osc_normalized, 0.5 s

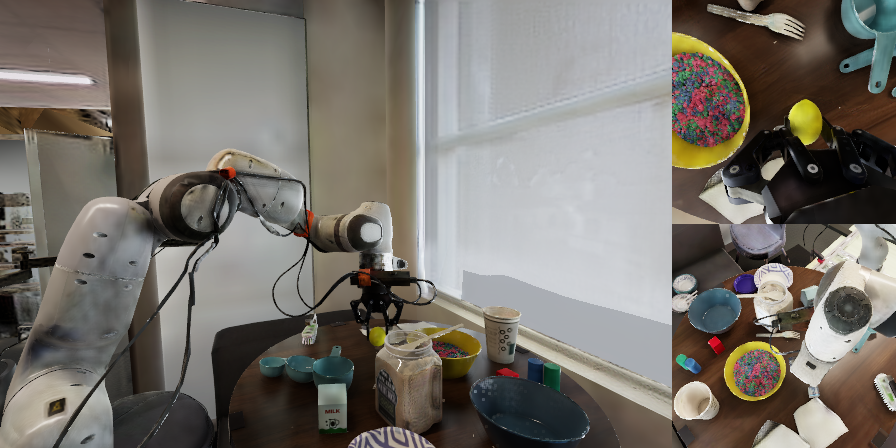R 616 135 62, -5 -11 -99, -81 59 -2, 44. Camera 158 -562 416, 44 89 -7, 90 -44 -2

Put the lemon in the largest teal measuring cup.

[-0.383, -0.184, 0.152, 0.062, -0.049, -0.099, 0.92]
